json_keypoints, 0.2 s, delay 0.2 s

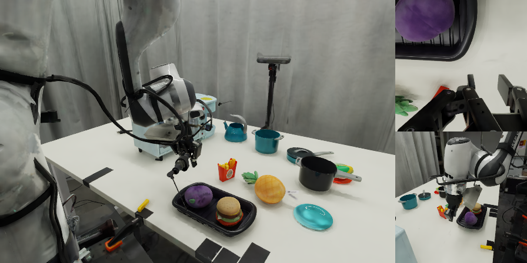R 458 202 94, 21 -6 -97, -23 97 -11, 35. Camera 40 -375 494, 58 73 -37, 78 -63 -2
{"arm": {"points": [432.8, 210.0, 210.9, 464.6, 175.8, 97.0, 452.3, 228.9, 90.8]}}

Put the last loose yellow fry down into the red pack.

{"arm": {"points": [391.7, 213.2, 204.1, 401.4, 174.0, 87.8, 384.1, 225.1, 81.8]}}
